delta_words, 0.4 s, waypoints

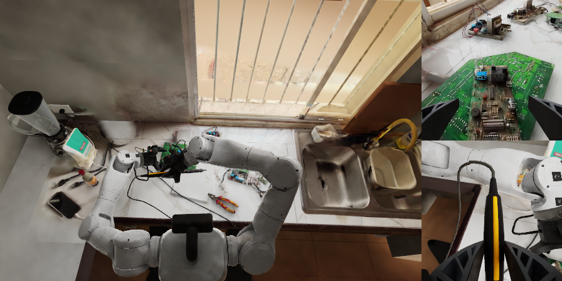R -188 1001 401, -72 68 -14, -19 0 98, 21. L -217 1219 588, 72 57 39, 45 3 -89, 89. Camera 1280, 2 87 50, 100 -2 0

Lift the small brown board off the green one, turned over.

R tipaway 0 close 21 L right 11 down 17 away 5 tipnear 2 tipright 1 open 1
